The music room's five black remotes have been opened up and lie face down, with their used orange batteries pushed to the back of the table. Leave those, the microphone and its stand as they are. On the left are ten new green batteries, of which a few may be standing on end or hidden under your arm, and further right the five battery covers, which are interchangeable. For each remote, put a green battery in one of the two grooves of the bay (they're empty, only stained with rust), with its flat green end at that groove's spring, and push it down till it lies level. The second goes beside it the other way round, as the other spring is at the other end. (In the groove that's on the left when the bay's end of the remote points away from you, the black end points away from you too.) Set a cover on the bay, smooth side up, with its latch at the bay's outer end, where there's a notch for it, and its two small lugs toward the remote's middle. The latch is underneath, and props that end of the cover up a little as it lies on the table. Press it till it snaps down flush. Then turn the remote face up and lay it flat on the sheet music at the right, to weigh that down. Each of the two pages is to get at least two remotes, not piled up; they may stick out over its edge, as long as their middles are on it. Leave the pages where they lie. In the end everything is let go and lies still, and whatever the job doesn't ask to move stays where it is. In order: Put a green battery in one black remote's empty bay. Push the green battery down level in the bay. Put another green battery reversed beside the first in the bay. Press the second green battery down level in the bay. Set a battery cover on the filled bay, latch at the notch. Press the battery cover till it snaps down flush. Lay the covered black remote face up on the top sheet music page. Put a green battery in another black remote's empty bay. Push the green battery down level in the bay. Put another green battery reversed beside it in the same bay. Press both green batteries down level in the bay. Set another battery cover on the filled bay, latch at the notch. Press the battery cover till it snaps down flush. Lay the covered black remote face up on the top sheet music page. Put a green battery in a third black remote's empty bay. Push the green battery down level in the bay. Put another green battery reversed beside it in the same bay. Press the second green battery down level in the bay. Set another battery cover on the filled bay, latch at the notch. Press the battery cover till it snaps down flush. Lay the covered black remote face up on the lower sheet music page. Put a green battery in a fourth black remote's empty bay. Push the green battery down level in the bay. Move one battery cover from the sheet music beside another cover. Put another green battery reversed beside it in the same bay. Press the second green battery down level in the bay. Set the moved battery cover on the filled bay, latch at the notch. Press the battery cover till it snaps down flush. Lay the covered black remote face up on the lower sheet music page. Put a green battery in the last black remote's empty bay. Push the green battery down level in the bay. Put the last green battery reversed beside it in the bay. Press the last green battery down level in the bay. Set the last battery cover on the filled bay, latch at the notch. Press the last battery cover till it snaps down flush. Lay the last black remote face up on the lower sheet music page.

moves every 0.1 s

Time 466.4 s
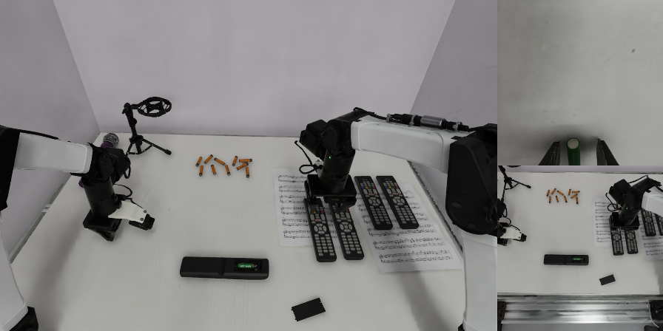C541 R547649375501600504400501498062 L412667370491600500495499400032

L500505505
L500503505
L500503505
L500503505
L500503505
L500503505
L500502504
L500503503
L500502502
L500502502
L501502502
L501502502
L501502502
L501502502
L501502501
L501502501
L501502501
L501502501
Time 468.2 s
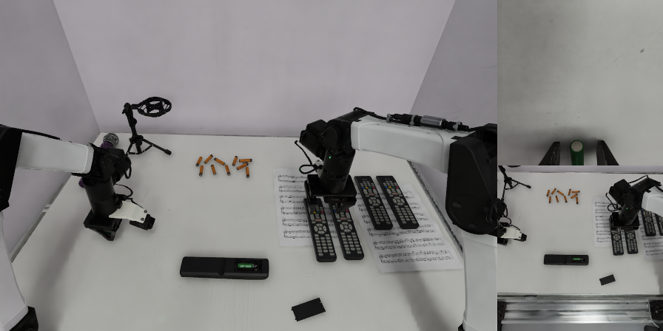C541 R547649375501600504400501498062 L412668371490600500495500400032

L500502501500500500468
L500502501500500500468
L500500499500500500484
L501500497499500500492
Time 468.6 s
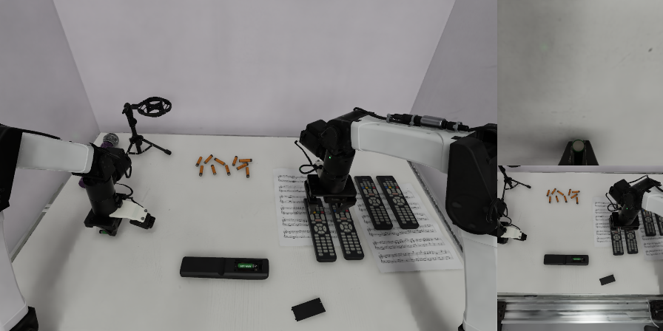C541 R547649375501600504400501498062 L412668372490599501495501400009

L501500497499500500492
L501500497499500500492
L501488502502499499492
L502475507505499498492
L504458504504499498492
L507440502504499497492
L524432491503499495492
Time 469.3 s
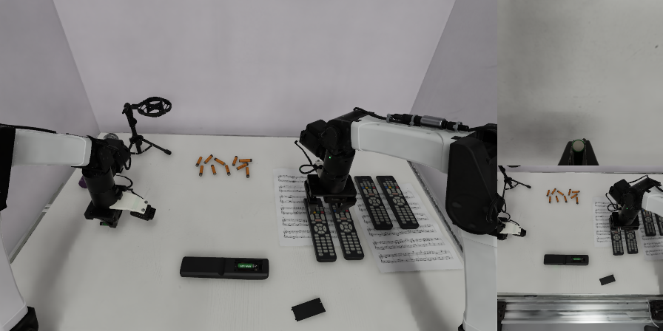C541 R547649375501600504400501498062 L413661376491599506496505400009

L539432480501498493492
L551452471498499492492
L553470467496498491492
L548483469495497490492
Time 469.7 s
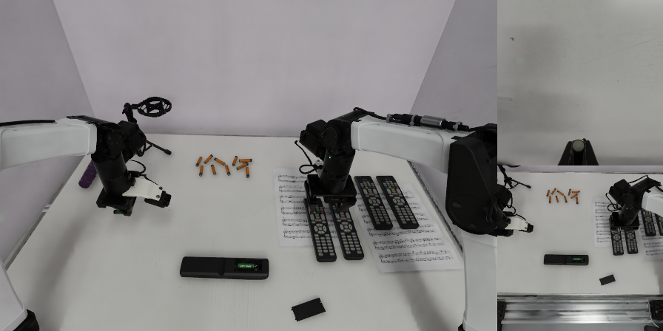C541 R547649375501600504400501498062 L427649372496600508495508400009

L535485475497496492492
L535488478497497492492
L538492478497497492492
L545495477496498492492
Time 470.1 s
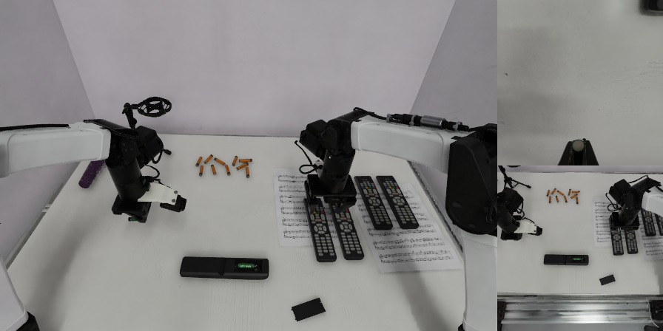C541 R547649375501600504400501498062 L438649368500600506497506400009

L538495480496498493492
L540495482496498492492
L541493484498497491492
L548490484499498490492
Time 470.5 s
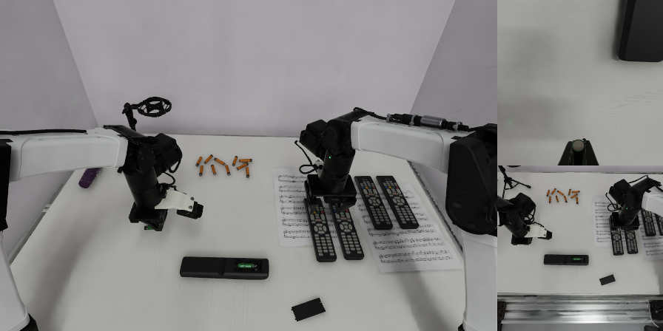C541 R547649375501600504400501498062 L448651363503600503498503400009

L542489486499499491492
L542489487499498491492
L543490487499498491492
L549490483499499490492
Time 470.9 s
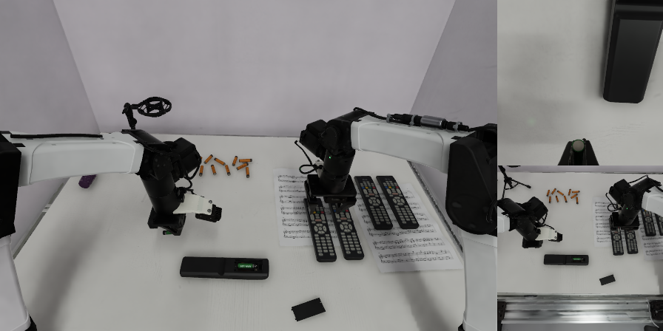C541 R547649375501600504400501498062 L460651359508600504499504400009

L541490485499499491492
L541489485498499491492
L542488486498498491492
L549488484499499490492
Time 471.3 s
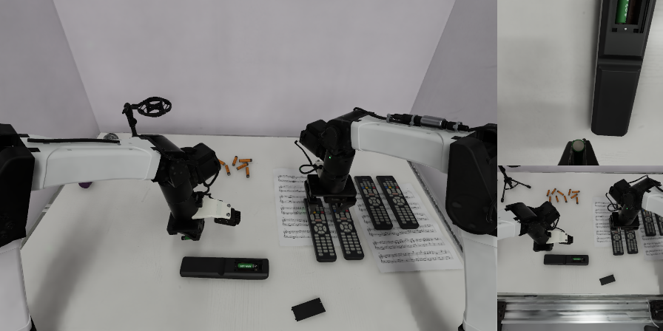C541 R547649375501600504400501498062 L471651356513599504499504400009

L542489485499500491492
L541489484499500490492
L542488486499500490492
L549488485499500489492
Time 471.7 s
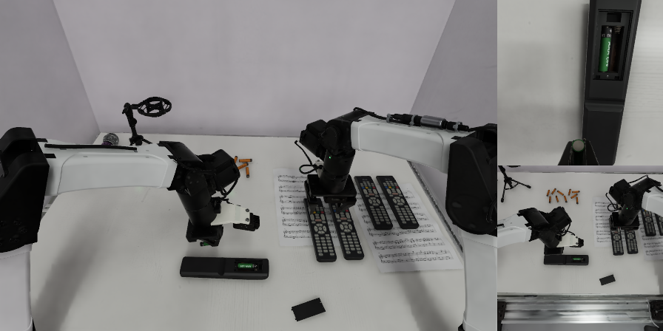C541 R547649375501600504400501498062 L483651353518598504499505400009

L543487485499501490492
L542491485498501491492
L537494486498501492492
L538495487499502492492
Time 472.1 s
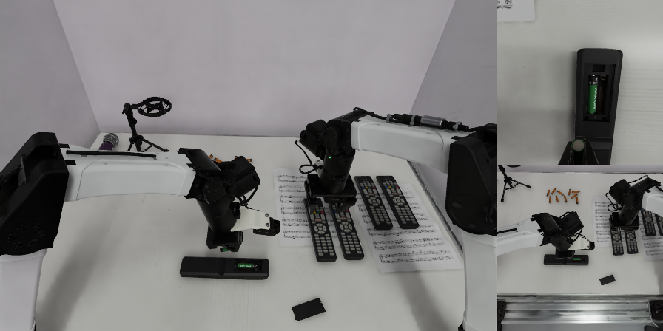C541 R547649375501600504400501498062 L493652350522597504499505400009

L534496486499502492492
L530493487499502492492
L523489491499501492492
L519489492499502493492
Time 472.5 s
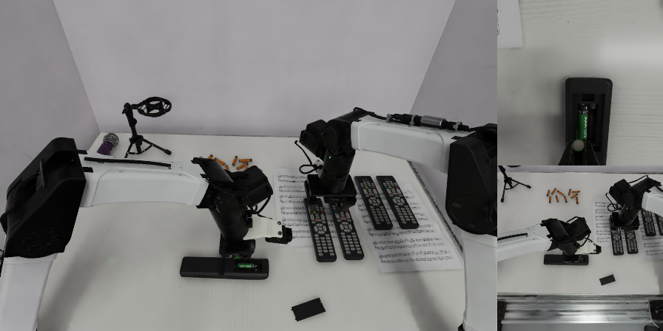C541 R547649375501600504400501498062 L499655347525597504498505400009

L516491492499502494492
L515494491498503495492
L515495490498503496492
L515495489498503496492
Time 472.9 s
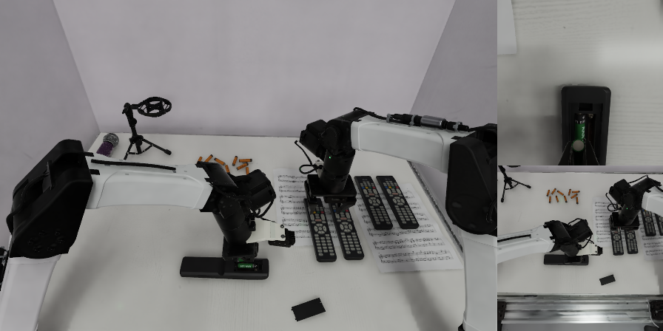C541 R547649375501600504400501498062 L501657347525597504497504400009

L515493489498503495492
L513491491499503495492
L511489492499503495492
L508489493499503496492
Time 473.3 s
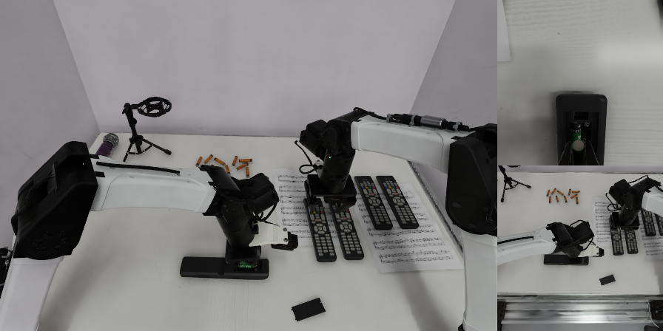C541 R547649375501600504400501498062 L503658346525597503496505400009

L507489493498503496492
L507489493498503497492
L507489493498503497492
L507489493498503497492
L505489493499503497492
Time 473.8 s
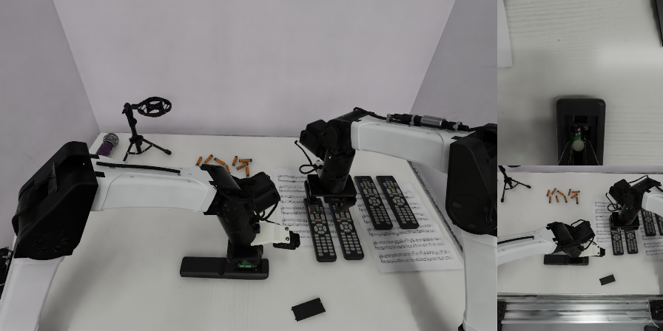C541 R547649375501600504400501498062 L504657345527596503496504400009

L502492494499502498492
L500494496
L499494498
L499494499
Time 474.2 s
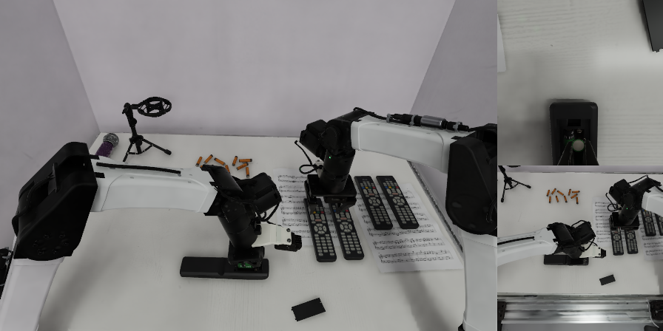C541 R547649375501600504400501498062 L505657344528596501494502400009

L499494500
L499494500
L500494501
L500496501
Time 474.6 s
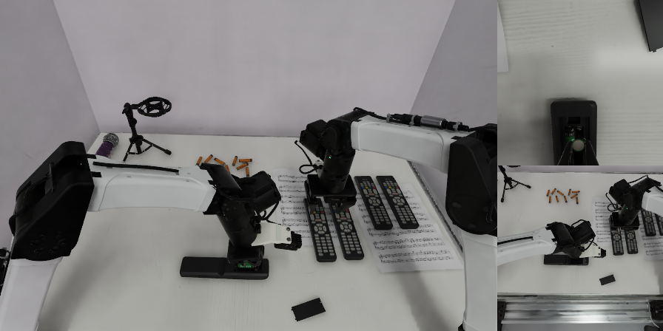C541 R547649375501600504400501498062 L505656344529596501494503400009

L499499500
hold
L499502500
L499502500
L499502500
L499502500
L499502500
L499502500
L499502500
L499502500
L498504500
L498506500500501502492
L497510500
L496513501500500504492
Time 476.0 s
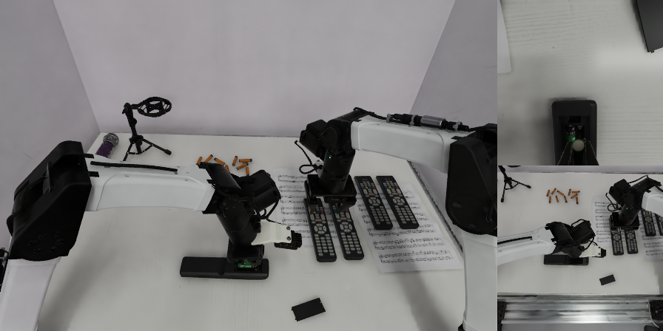C541 R547649375501600504400501498062 L505655344529596501493503400009

L496515501500500504492
L495517501500500505492
L494520501499500506492
L493523500499500506492
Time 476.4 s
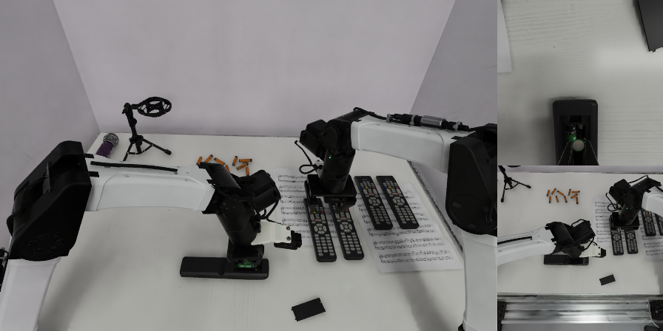C541 R547649375501600504400501498062 L504655344529596502493504400009

L493523500499500506492
L493523500499500506492
L494523500499500506492
L494523500499500506492
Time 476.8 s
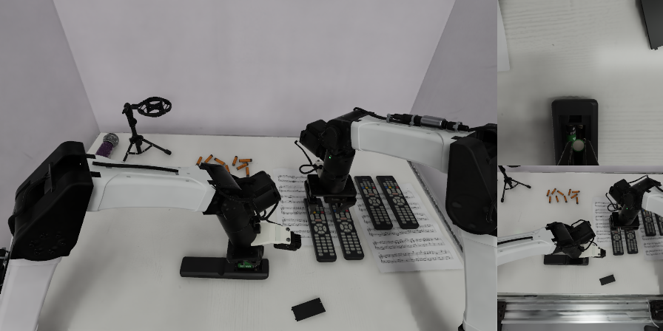C541 R547649375501600504400501498062 L504656344528596502493504400009

L494522500499500506492
L494521500499500505492
L495519500499500505492
L495519500499500505492
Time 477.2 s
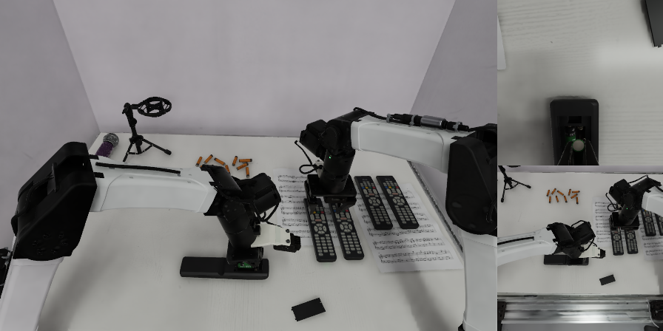C541 R547649375501600504400501498062 L504658344526597501493503400009

L495517500499500505492
L496511500499500503492
L498503500
hold
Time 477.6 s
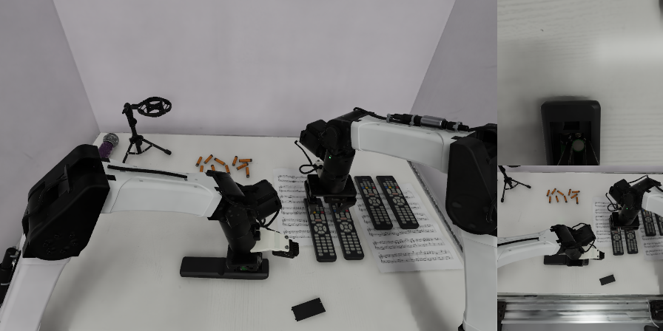C541 R547649375501600504400501498062 L503662344522597500493502400009

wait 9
L501498501500500499514
L501498500500500499510
L501498500500500499509
hold
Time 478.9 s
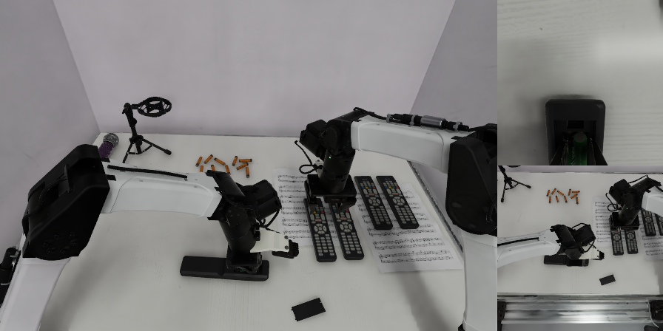C541 R547649375501600504400501498062 L503662344522597500493502400019

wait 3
L502493501501500498500
L503487501501500497500
L504477502503500495500
L506467503504500493500
L505468503504500493500
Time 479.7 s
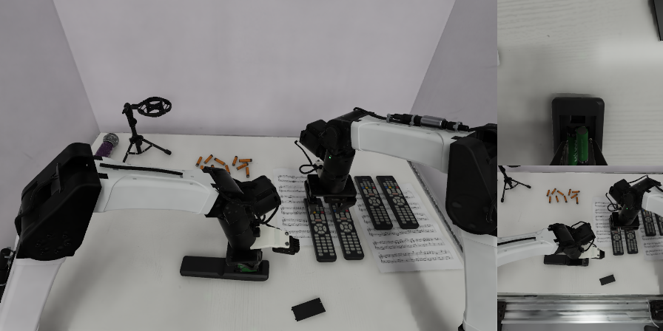C541 R547649375501600504400501498062 L503657344526597502493504400019

L504475502503500494500
L502486501498489497500
L501495500493478498500
L501498500486458498482
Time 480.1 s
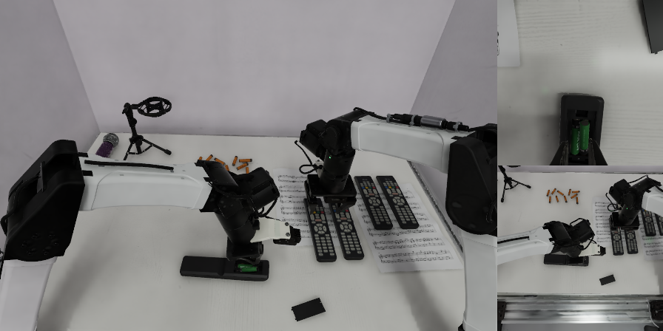C541 R547649375501600504400501498062 L504653345529596504502503400014

L501497500481442497482
L501497500477430497492
L501497500475424497500
L501497500474421496500
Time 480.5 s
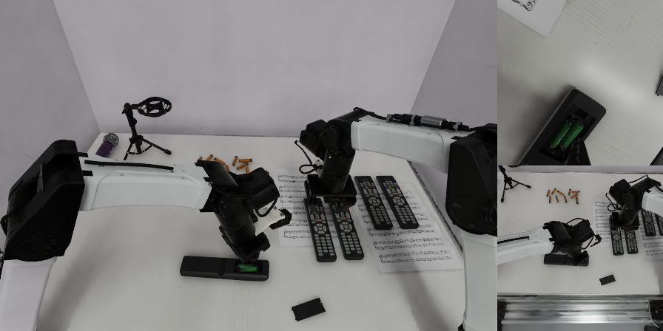C541 R547649375501600504400501498062 L504653345528596503558486420000

L502497501473419496500
L503497501477429496500
L503497501480439497500
L501502501486459499500
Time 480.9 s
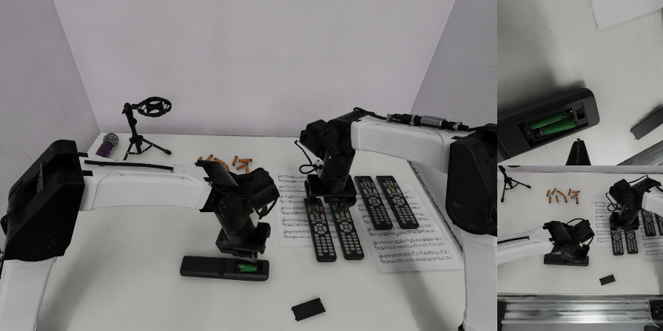C541 R547649375501600504400501498062 L504653344529596502592473473000

L500507501491474501500
L499510501494485502500
L499511500496491503500
L498513501497494504500
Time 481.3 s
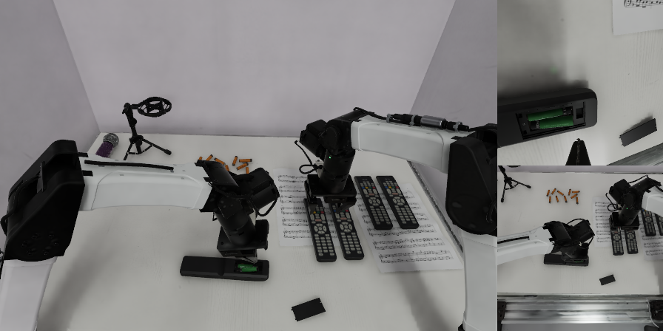C541 R547649375501600504400501498062 L504653344529596502595471489000

L497516501497495504500
L496518502497496505500
L496520502497496505500
L496518502497497505500
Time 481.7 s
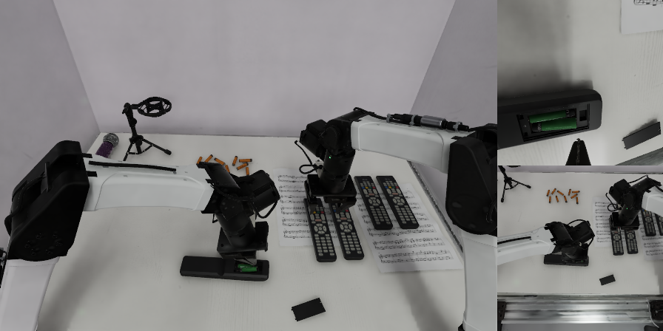C541 R547649375501600504400501498062 L504655344528596501596473490000

L496516502498497505500
L496514503498497504500
L497512503498497504500
L497511504499497503500
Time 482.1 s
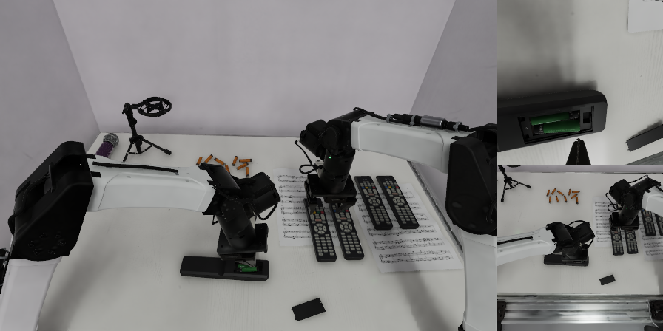C541 R547649375501600504400501498062 L503656344526596500596474491000

L497511504499497503500
L497510504499497503500
L497510504499497503500
L498509504499497503500
L499506503
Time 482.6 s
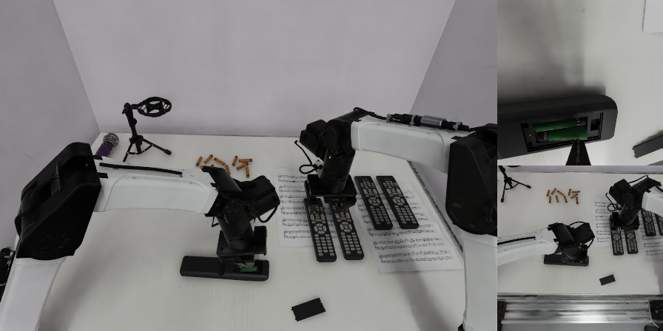C541 R547649375501600504400501498062 L502660344524597499597476493000

L500500503
L502496503
L503494503
L503495503
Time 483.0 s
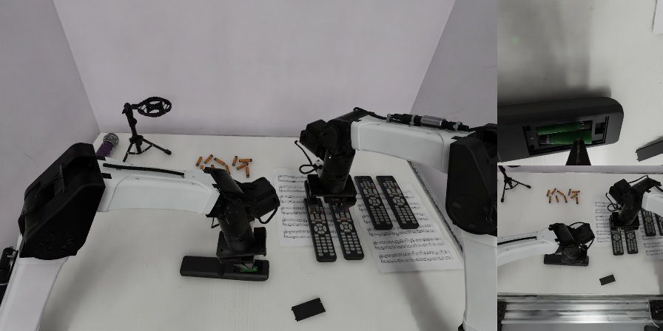C541 R547649375501600504400501498062 L502660344523597498597477494000

L503495502
L501497501
L500498501
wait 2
L500500500
L500502500
L500505499499500501500
L500508499
L499511498498501501500
L499513498
L499515498498501502500
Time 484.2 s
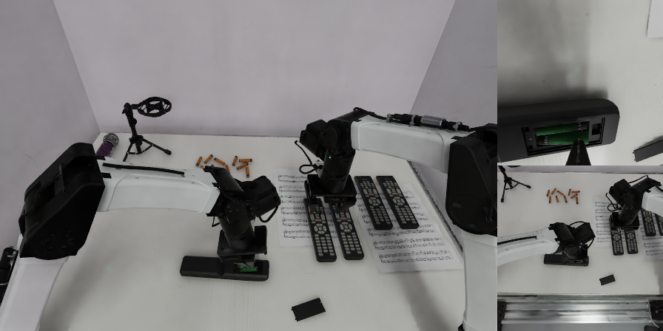C541 R547649375501600504400501498062 L502660344523597499597477494000

L499516497498501503500
L499515497498501502500
L500511498
L500510498
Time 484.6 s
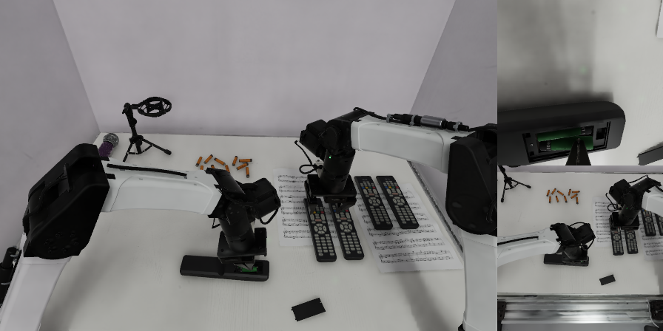C541 R547649375501600504400501498062 L502661344522598499597478494000

L500510498
L500510498
L500510498
L500510498
L500509498
L500508498
L500508498
L499507498
L499507498
L499507498
L499507498
L499507498
L499507498
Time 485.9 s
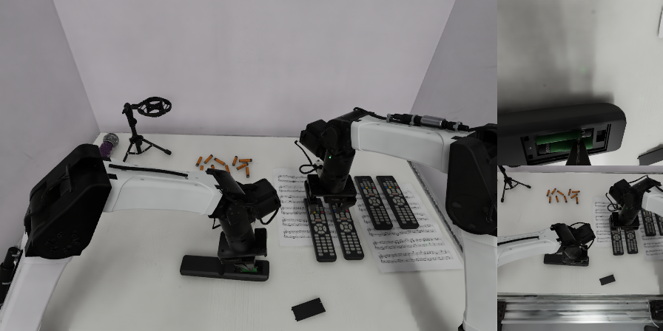C541 R547649375501600504400501498062 L502662344522598498597478494000

L499507498
L499507498
L499504498
L498504498
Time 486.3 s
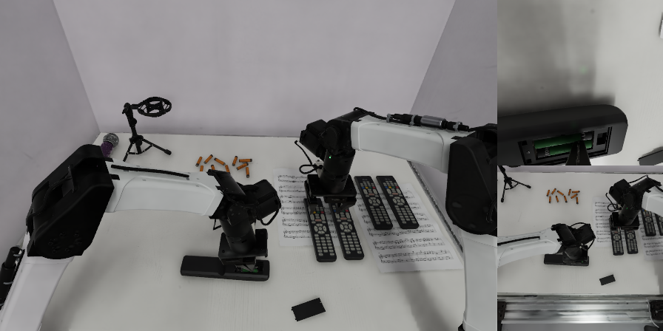C541 R547649375501600504400501498062 L503663344522597498597478494000

L498504498
L498504498
L498503498
L498503498
L498503498
L498503498
L497503498
L497503498
L500492499501500499500
L502481500503500496500
L503470501504500494500
L504459502505500492500
L506445504506500490500
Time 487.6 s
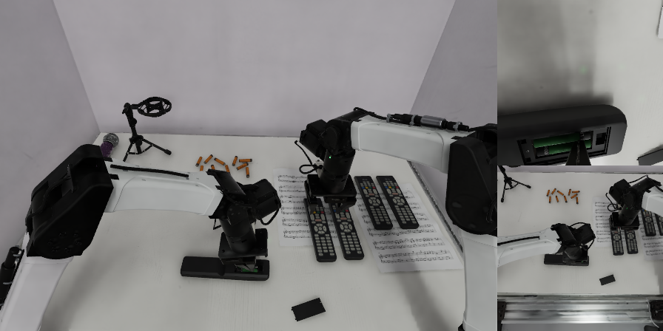C541 R547649375501600504400501498062 L503662344523597498597477494000

L509432504507500489500
L509444502506504492500
L510461499505507496500
L513471494507514499540
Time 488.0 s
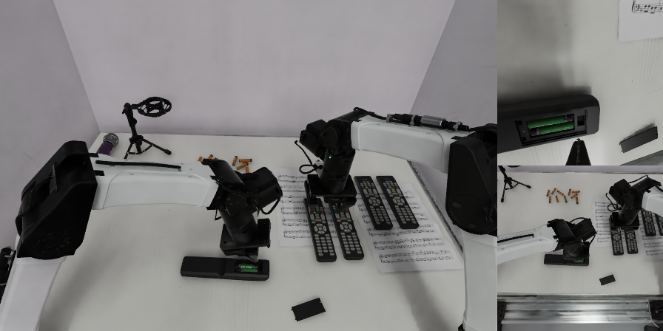C541 R547649375501600504400501498062 L505655346527596500596473490005

L516477488508520502540
L522480484510525503536
L523482480511527503507
L521482481512528503500
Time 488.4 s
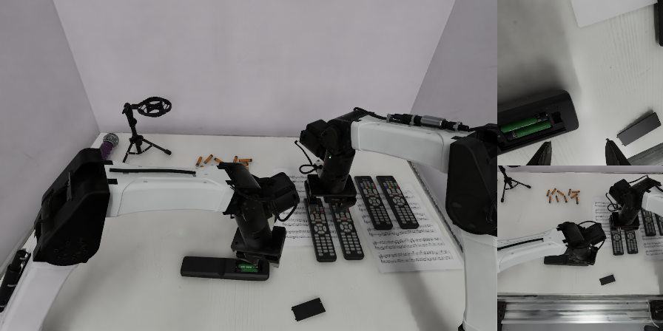C541 R547649375501600504400501498062 L511654341524597501592478468046

L520480483512528502500
L522479485513528500500
L523479485513528500500
L523479484513528499500
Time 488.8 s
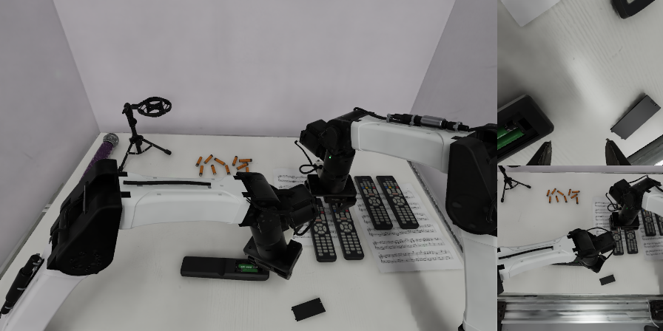C541 R547649375501600504400501498062 L518655337522598504580484442046

L525478484513528498500
L525477483513528497500
L526477484513528496500
L528477484514528494500
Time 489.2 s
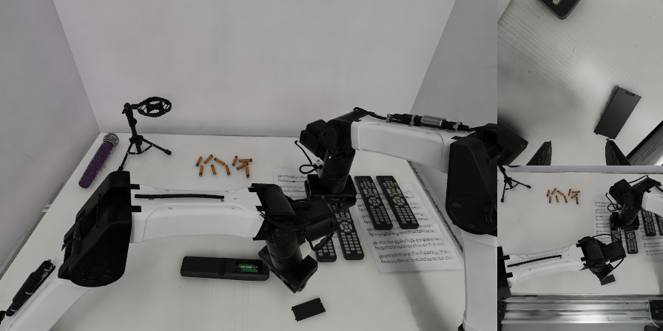C541 R547649375501600504400501498062 L525655332523597507562491422046

L530478484514529493500
L528485486512526492500
L527490488510522492500
L524493491509517492500
